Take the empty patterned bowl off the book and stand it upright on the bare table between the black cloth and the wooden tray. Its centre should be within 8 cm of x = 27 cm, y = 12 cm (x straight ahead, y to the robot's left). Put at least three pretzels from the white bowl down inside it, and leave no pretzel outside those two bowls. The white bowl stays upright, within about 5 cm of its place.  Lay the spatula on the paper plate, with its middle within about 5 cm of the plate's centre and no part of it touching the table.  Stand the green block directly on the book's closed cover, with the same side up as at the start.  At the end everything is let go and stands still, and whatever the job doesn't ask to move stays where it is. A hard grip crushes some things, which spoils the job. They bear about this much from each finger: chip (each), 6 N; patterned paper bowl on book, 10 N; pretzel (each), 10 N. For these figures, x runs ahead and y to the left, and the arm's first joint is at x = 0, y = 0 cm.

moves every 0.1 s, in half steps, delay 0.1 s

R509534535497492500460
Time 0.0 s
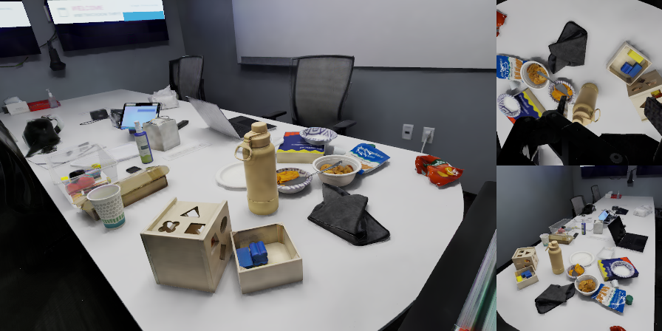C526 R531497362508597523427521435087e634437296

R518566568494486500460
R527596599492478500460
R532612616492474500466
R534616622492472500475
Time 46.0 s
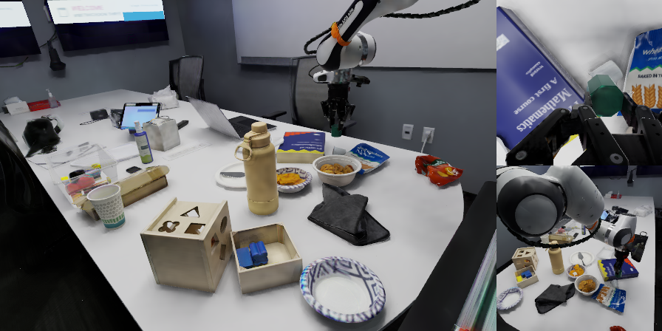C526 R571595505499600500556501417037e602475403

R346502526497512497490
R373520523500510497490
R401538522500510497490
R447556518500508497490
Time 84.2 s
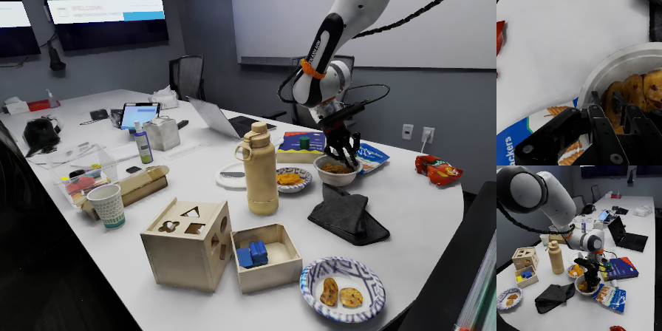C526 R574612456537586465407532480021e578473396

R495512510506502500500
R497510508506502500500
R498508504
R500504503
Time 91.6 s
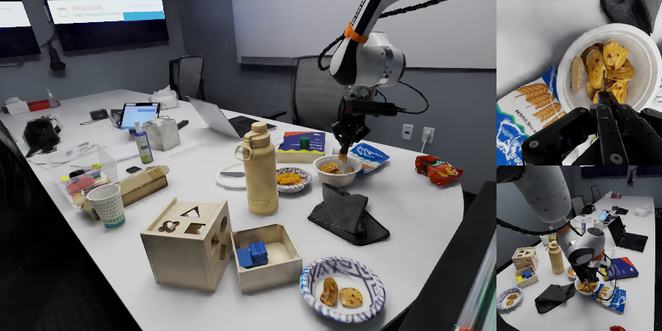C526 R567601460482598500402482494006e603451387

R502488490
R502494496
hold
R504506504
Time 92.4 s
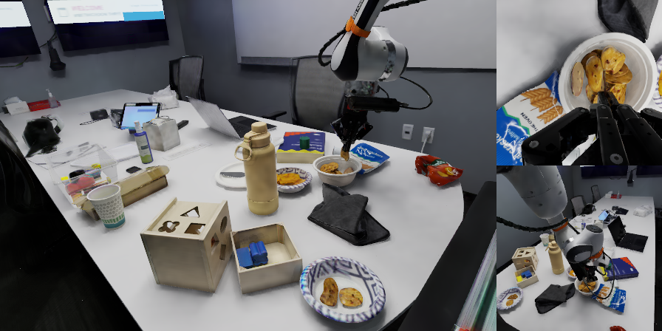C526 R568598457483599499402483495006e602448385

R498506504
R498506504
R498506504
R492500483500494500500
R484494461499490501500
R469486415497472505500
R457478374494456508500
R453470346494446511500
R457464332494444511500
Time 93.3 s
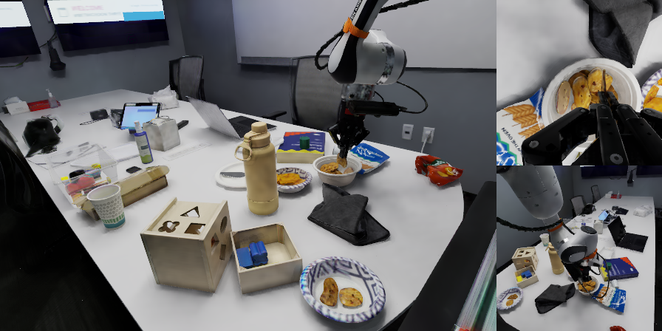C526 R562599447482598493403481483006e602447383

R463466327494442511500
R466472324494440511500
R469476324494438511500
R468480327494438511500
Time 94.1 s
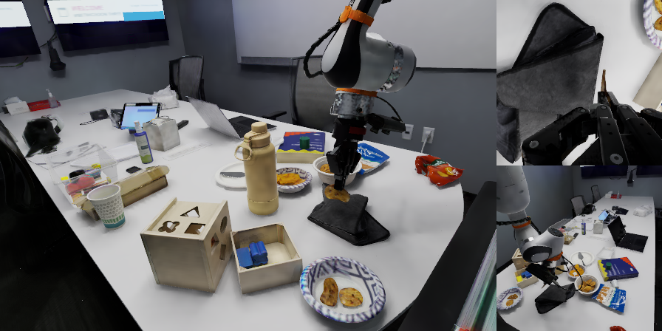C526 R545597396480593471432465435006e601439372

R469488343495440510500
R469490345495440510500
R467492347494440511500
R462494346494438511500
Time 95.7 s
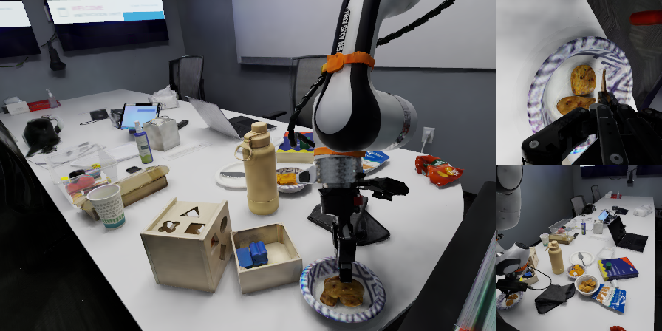C526 R533612343496587451486451414006e581453382

R484502512505496506516
R487502512505496506516
R490502509504498504513
R493502507
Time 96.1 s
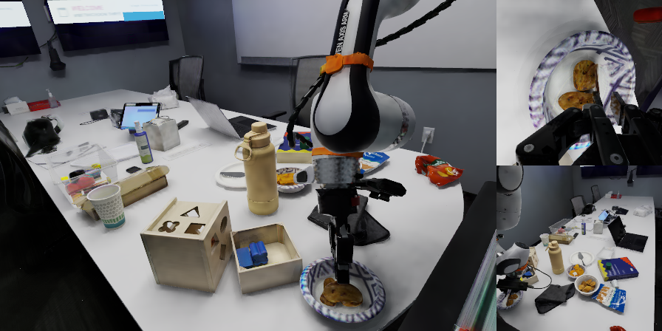C526 R532613344496588452488452413020e580453382

R497502503
hold
hold
hold
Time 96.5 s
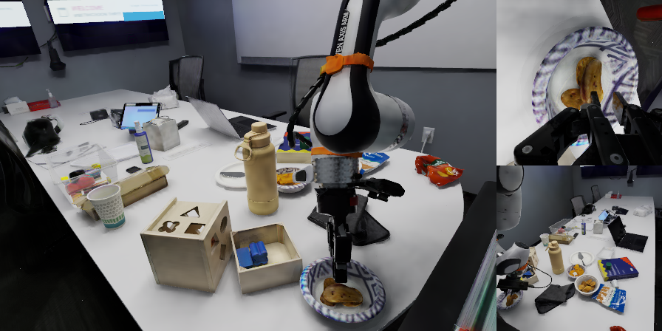C526 R531613344495588453489453412022e581453383

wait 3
R501472510
R502446520
R504424534
R509406546
R516414553513514491538
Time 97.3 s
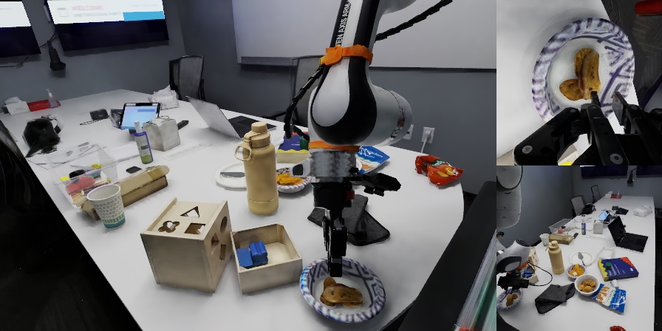C526 R528609346493588453490452413022e583451381

R520426552526528484538
R522442545537540478534
R523450538544548474525
R519458545551552473516
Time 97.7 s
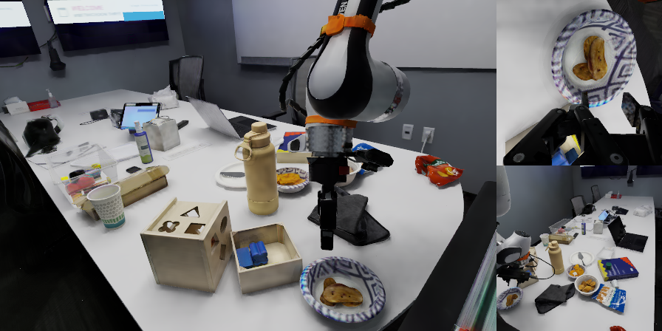C526 R527600354491592461477460411048e587442371

R516460550554554473508
R514462552549550477500
R509460549546546483500
R509464537535538488500
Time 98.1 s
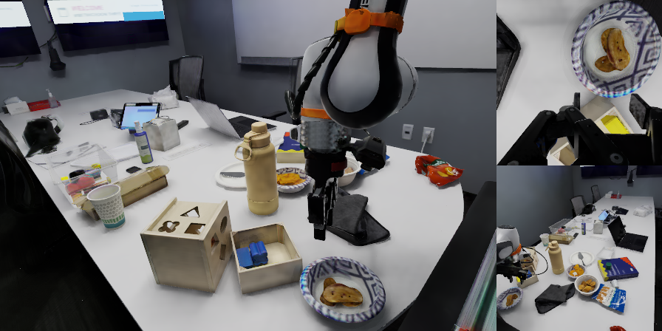C526 R527598361497599485454485413060e581436355

R511468528526532493500
R513476515516522497500
R517482507509516498500
R517486501504510499500
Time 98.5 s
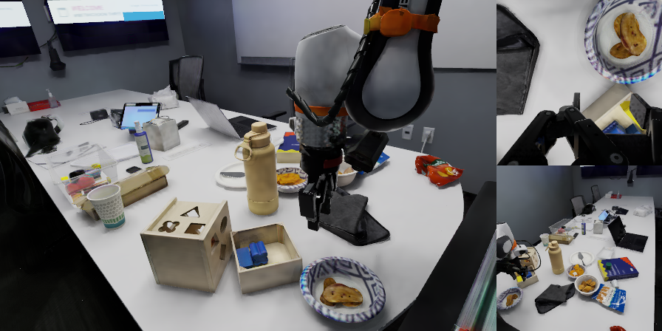C526 R526595366499600498443498418060e580434348

R516486497503508497500
R516486497501506499500
R514486495501506499500
R514488495
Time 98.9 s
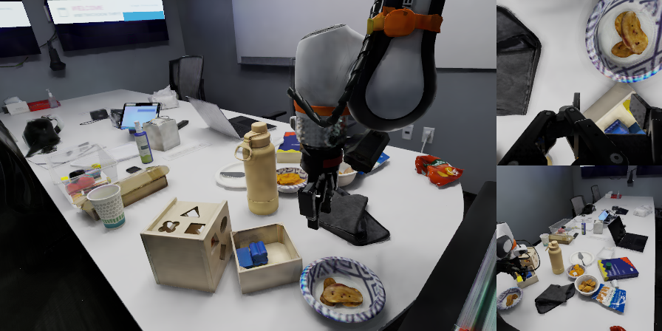C526 R526595366500600499441499419060e581433347

R513490496
R509492498
R504496499
hold
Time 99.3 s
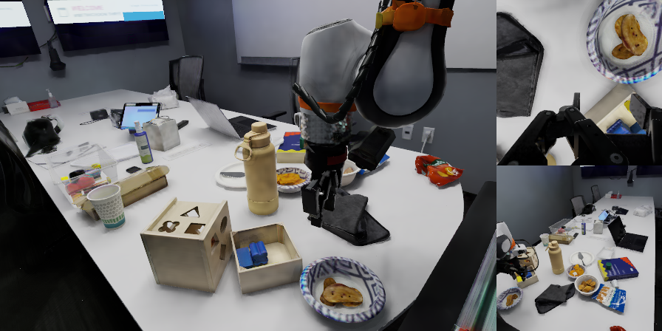C526 R528593366499600500440499420060e583432346

hold
R499504499
R497504497
R497502500
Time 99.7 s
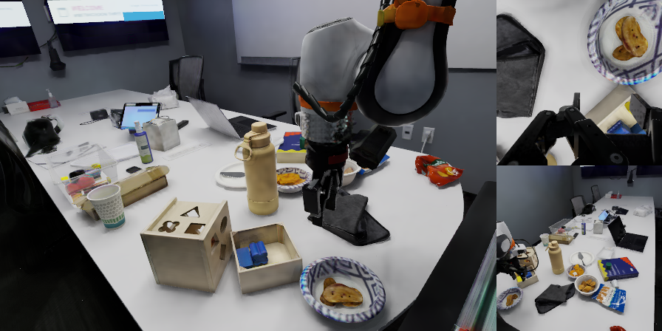C526 R529593365500600500440500420060e583432345

R497502500
R496502501
R497502503
R497502503
R497502503
R497502503
R497502503
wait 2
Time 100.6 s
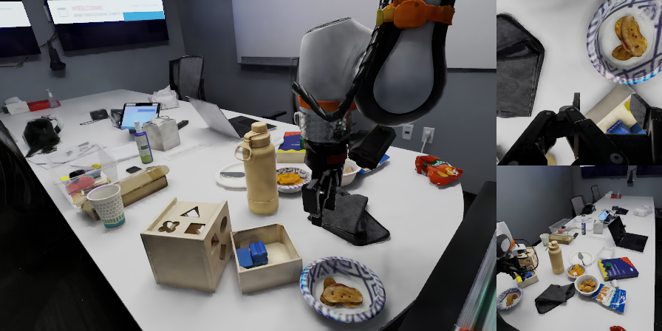C526 R528593365500600500440500420060e583432345

R500504500
R500504500
R500504500
hold
hold
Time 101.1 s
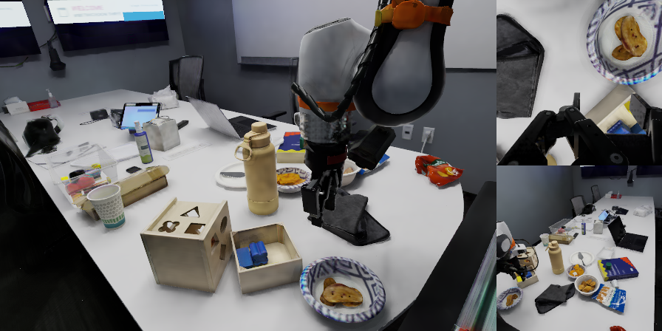C526 R528593365500600499440500420060e583432345

done
